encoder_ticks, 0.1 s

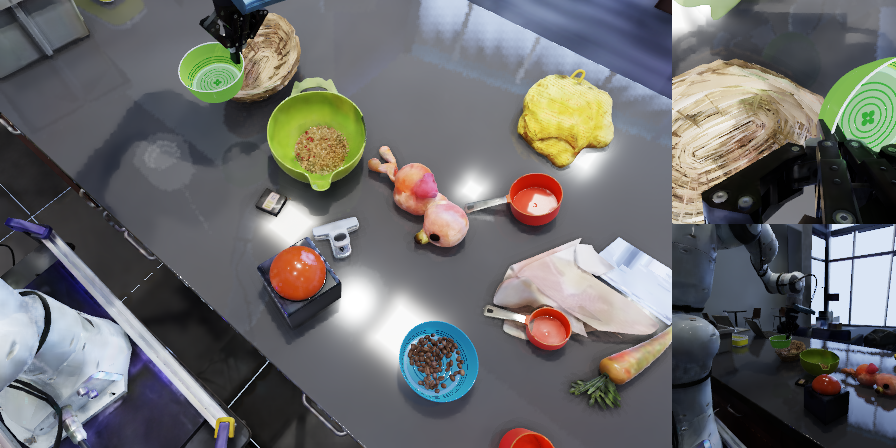R joints 0 14 12 -107 3 109 -73, 547 127 151, -22 5 -97, -97 12 22, 3. Camera 172 -426 723, 34 29 -89, 63 -77 -1
2050,2205,2181,835,2079,3289,1218,3

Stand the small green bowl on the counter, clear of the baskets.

2038,2100,2173,668,2101,3359,1237,0
